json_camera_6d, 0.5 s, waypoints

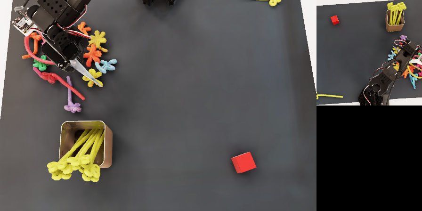R -169 -80 571, 0 24 97, 66 -73 18, 16. Camera 561, 0 -24 -97
{"arm": {"position": [-0.169, -0.080, 0.571], "rotation": [-0.755, -0.637, 0.153, 0.655, -0.734, 0.180], "gripper": 0.016}}

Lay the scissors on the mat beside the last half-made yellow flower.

{"arm": {"position": [-0.162, -0.084, 0.544], "rotation": [-0.752, -0.641, 0.156, 0.659, -0.739, 0.140], "gripper": 0.000}}
